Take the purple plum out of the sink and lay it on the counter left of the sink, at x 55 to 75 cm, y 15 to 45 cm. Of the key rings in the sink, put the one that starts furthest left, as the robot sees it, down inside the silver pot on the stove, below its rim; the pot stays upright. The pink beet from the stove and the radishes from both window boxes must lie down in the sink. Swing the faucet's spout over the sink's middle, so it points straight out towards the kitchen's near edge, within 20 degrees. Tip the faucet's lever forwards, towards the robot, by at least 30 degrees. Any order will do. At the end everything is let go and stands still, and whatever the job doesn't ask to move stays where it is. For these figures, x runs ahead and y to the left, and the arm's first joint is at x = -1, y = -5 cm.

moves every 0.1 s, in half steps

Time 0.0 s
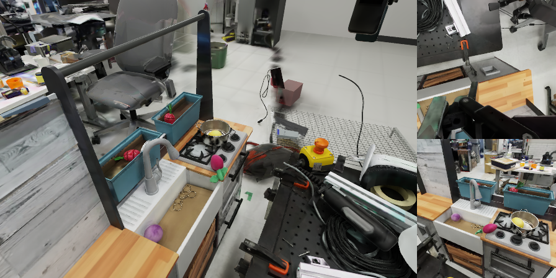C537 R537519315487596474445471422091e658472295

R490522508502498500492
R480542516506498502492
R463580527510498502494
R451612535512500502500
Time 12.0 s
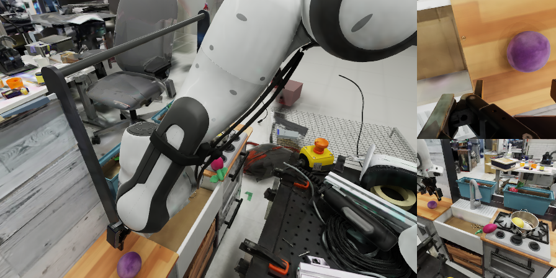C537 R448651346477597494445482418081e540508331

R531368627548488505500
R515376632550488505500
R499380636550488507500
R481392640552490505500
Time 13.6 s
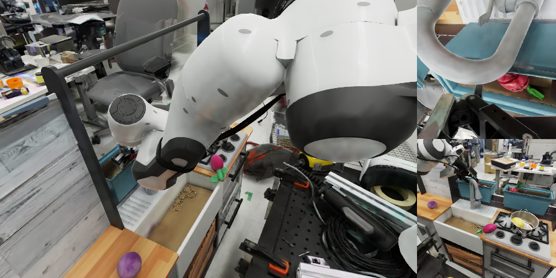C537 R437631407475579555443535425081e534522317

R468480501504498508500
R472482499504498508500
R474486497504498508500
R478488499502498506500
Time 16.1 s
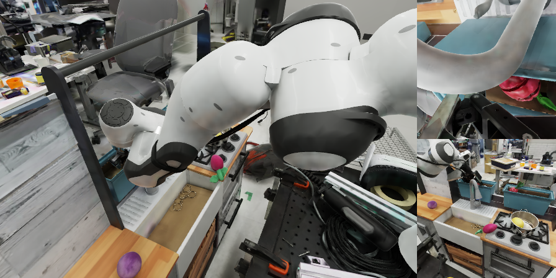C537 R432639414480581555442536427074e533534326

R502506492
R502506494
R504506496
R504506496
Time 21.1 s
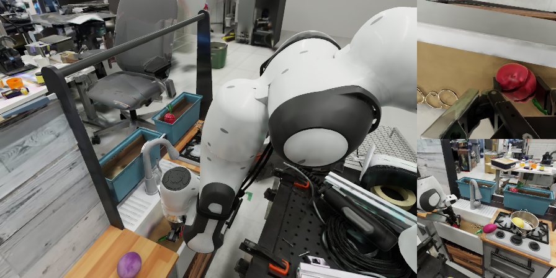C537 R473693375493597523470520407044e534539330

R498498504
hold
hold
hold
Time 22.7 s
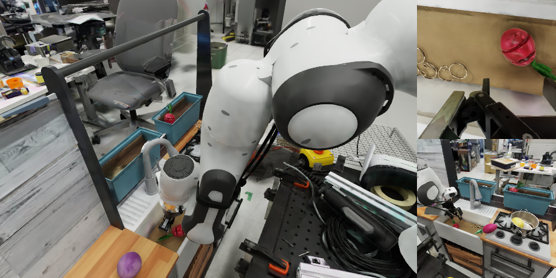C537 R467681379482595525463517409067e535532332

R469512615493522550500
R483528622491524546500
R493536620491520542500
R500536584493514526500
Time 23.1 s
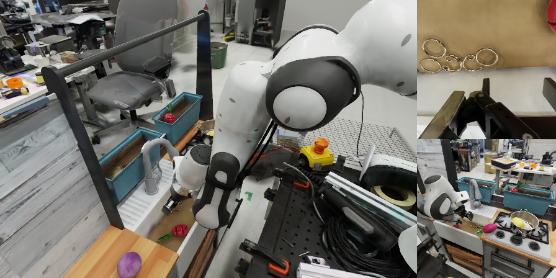C537 R466683397465590525449504414067e540538347

R501532550494510514500
R494520518496504506500
R484510496
R484504490
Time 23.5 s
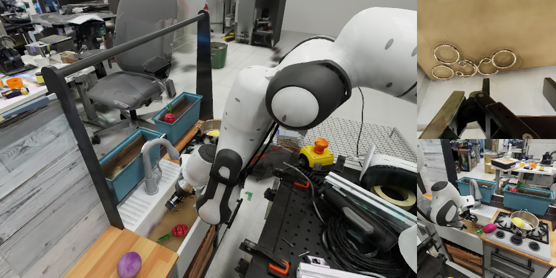C537 R467686402462589525445500416066e543543353

R488504494
R494504500
R498506502
R498506502
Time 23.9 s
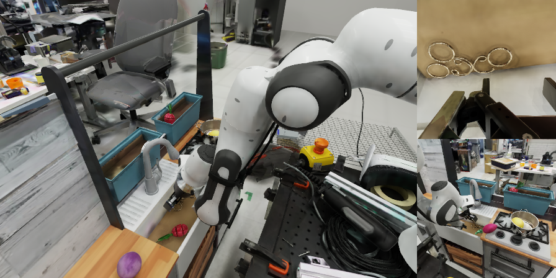C537 R466686401461589525446500416066e543543353

R500504502
hold
hold
hold
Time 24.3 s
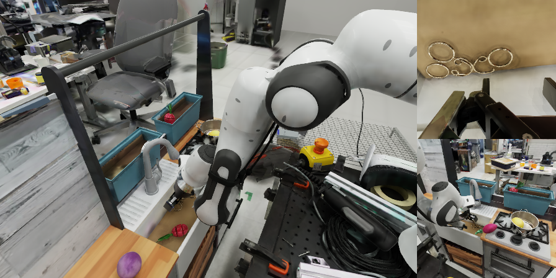C537 R466687401461589525446500416066e543544354

hold
hold
hold
hold
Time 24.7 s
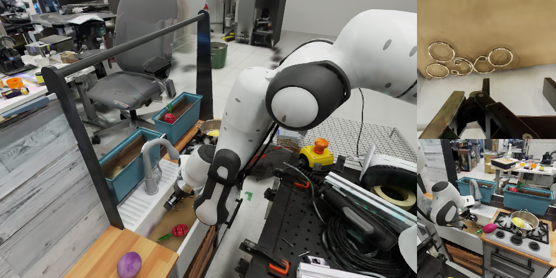C537 R466687401461589525446500416066e543544354

hold
R494522506500500500460
R484542512502500502460
R486552512502500502460
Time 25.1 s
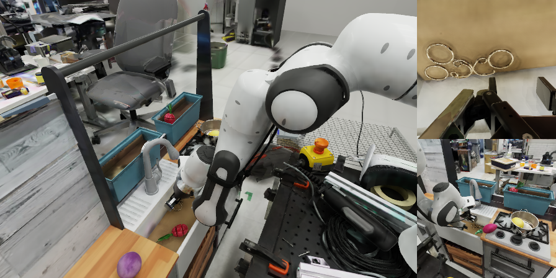C537 R465688401462589524446500416053e543546354

R490556510502500502468
R494548508502500502478
R494538506502498502487
R494528508
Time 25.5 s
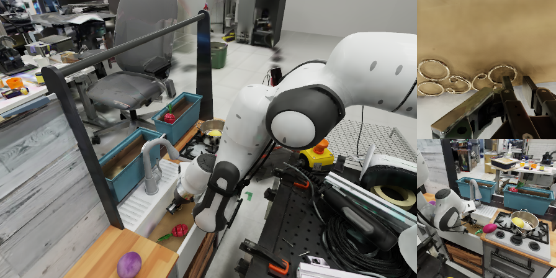C537 R465696402461589525446500416021e544554353

R494522508
R502512502
R514508496500500498500
R516508494
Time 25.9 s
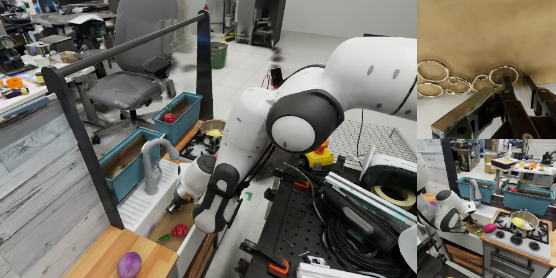C537 R464697402461588525446500416021e545556353

R516508494
R516508494
R516508494
R516508494
R516508494
R516508494
R514508494
R514508494
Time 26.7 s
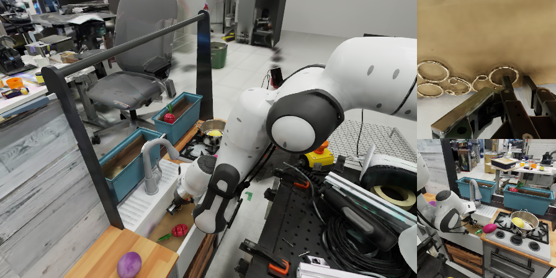C537 R465697402460588525446500416021e545556353

R514508494
R514508494
R514508494
R514508494
R514508494498500498480
R514508494498500498480
R514508492498500496483
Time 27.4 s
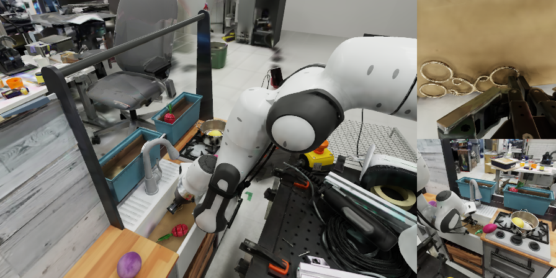C537 R465697403460588525446500416005e545556353

R510506488498500496493
R508506486
R508506486
R508506486
R508506486
R508506486
R508506486
R508506486
R508506486
R508506486
R508506486
R508506486
R508506486
R508506486
R525480473496500496498
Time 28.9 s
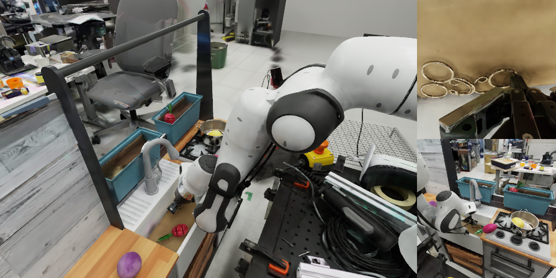C537 R466697403461588525446500416003e545555354

R543452463492502494498
R562416480490506494498
R566380506490510494498
R567344544490516496498
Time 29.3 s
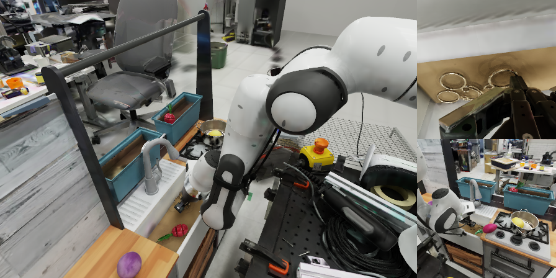C537 R474691402464590524443499418003e545545356

R570324568492520498498
R570318582492524498498
R570322584490524498498
R556332597490526498498
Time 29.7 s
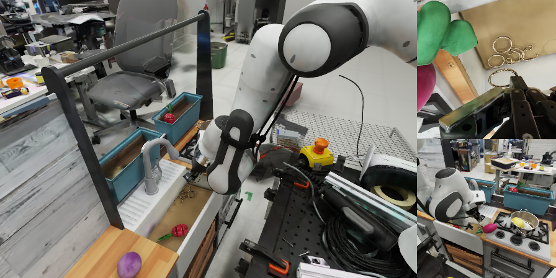C537 R484670417468591527433498425003e551524363

R545340609490526498498
R539352625492528496498
R537362635492532496498
R534388655492536498498
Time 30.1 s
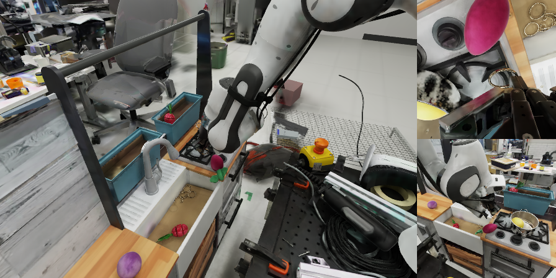C537 R492651437474593527424498435003e560511368

R526412677494538500498
R523448695496540500498
R521476706496540500498
R517512688496536500498
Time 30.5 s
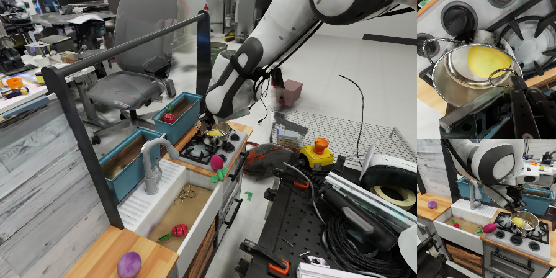C537 R500643462482595527413498451003e565512373

R510540670498532502498
R497568622502524504498
R486584584504516504498
R483576544504508502498
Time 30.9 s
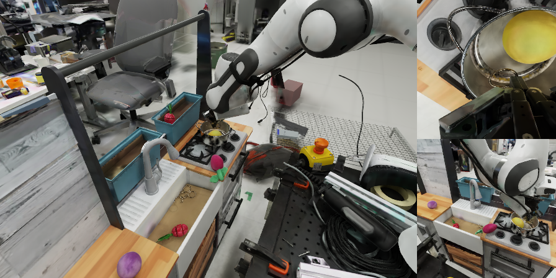C537 R505651476485595526409497459003e567525379

R484558518502504500498
R484524518
R483496522504504502498
R481478526506504504498
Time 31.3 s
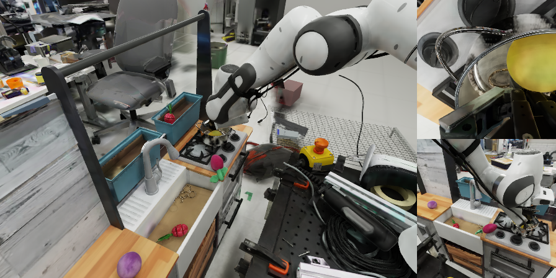C537 R505661475486596525409497459003e566534380

R483474526504504502498
R485476524504504502498
R485478522504504502498
R488484518
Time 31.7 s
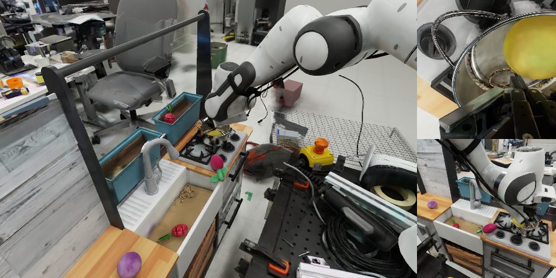C537 R503659477485595526409497460003e566534380

R494492512
R498498506
R502502504
R502504502
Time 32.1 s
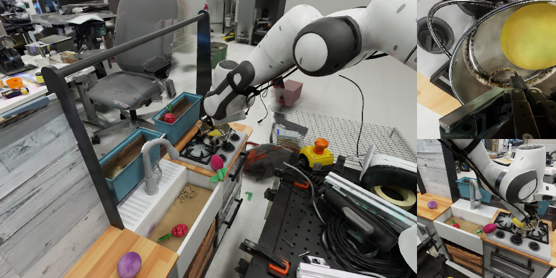C537 R503658478485595527408497461003e566534380

R502504500
hold
hold
hold
hold
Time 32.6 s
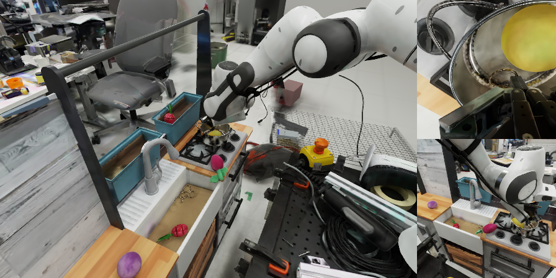C537 R503659478485595527408497461003e566535380

R502498500500500500516
R502498500500500500516
R502496500500500500513
R502496500
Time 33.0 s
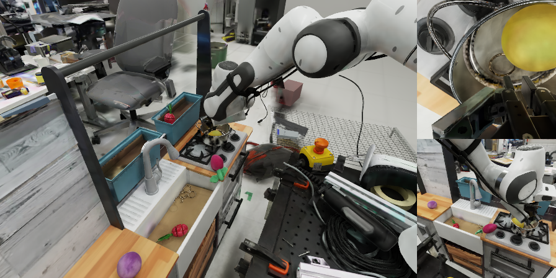C537 R503659478485595527408497461019e566534380

R510474488498498500500
R517454474494496500500
R511422468494486502500
R505394460492476504500
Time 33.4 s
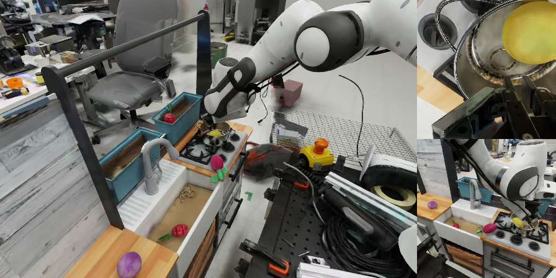C537 R503654478485595527409497459019e567530380

R477380449492458510500
R455374441492442516500
R425384446497434522500
R403396460501430528500
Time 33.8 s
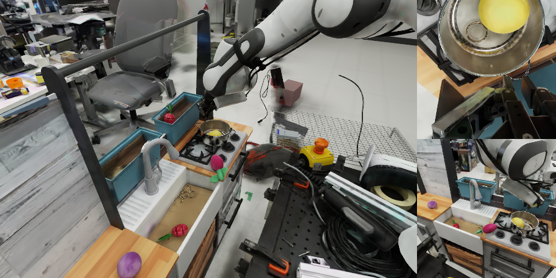C537 R495639475473594521420490441019e572519382

R395410465507430530500
R389420469511432534500
R391436477515438534500
R392452485517444534500
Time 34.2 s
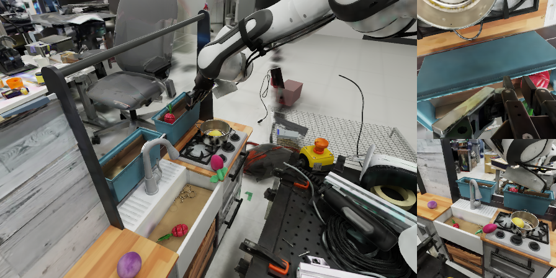C537 R477624469451586511448482416019e579519385

R402478492517456530500
R408496498517466526500
R436514496510478518500
R460526493506486510500
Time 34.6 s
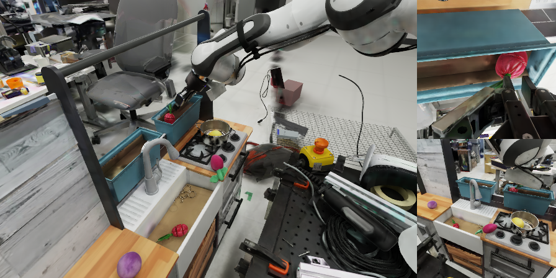C537 R466624467441581507464482409019e579525387

R478520501506492506500
R484506504506494504500
R486494508506496506500
R486490508506496506500
